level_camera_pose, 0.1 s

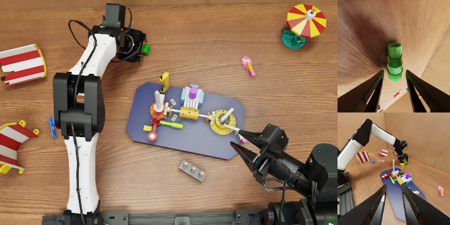R 159 633 156, -73 30 61, 64 1 77, 30. L -92 855 536, 41 84 37, 24 -49 84, 46. Camera 886, 0 94 33, 100 0 0
R540658289427530561564501577030 L477714384541584537524451584046

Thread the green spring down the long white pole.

R540658289426530561564501577030 L478715384541583537524451584045
